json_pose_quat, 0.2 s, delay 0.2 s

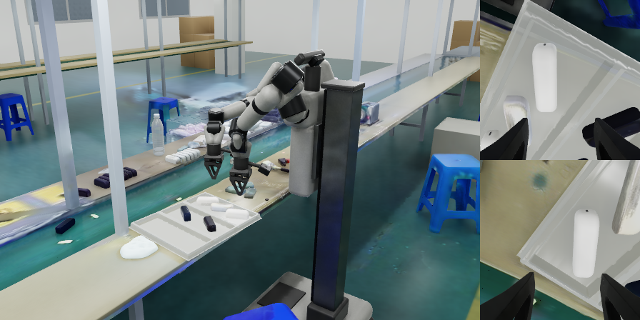R 288 224 128, 0 0 -100, -52 86 0, 45. L 109 290 130, 0 0 -100, -40 92 0, 45. Camera -785 1532 807, 55 -76 -34, -81 -59 0
{"right": {"position": [0.288, 0.224, 0.128], "rotation": [0.002, 0.268, -0.963, 0.001], "gripper": 0.045}, "left": {"position": [0.109, 0.290, 0.130], "rotation": [0.002, -0.206, 0.979, -0.001], "gripper": 0.045}}

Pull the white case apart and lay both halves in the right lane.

{"done": true}
